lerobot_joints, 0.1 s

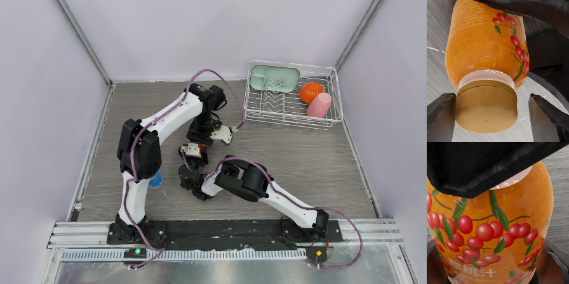R joints 68 149 80 70 76 -3, 345 99 23, 99 -15 0, -15 -99 2, 57. L joints -37 122 108 -77 1 76, 342 91 107, -2 -2 -100, -92 39 1, 49. Camera -115 16 852, 50 2 -87, -1 -100 -2
{"right_j1.pos": 67.6, "right_j2.pos": 148.9, "right_j3.pos": 80.5, "right_j4.pos": 70.2, "right_j5.pos": 76.2, "right_j6.pos": -3.0, "right_grip.pos": 65, "left_j1.pos": -36.8, "left_j2.pos": 122.2, "left_j3.pos": 108.3, "left_j4.pos": -76.5, "left_j5.pos": 1.2, "left_j6.pos": 76.3, "left_grip.pos": 56}

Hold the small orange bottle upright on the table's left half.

{"right_j1.pos": 67.6, "right_j2.pos": 148.7, "right_j3.pos": 80.8, "right_j4.pos": 68.6, "right_j5.pos": 76.1, "right_j6.pos": -1.7, "right_grip.pos": 100, "left_j1.pos": -36.4, "left_j2.pos": 122.1, "left_j3.pos": 108.8, "left_j4.pos": -76.5, "left_j5.pos": -0.7, "left_j6.pos": 75.2, "left_grip.pos": 56}
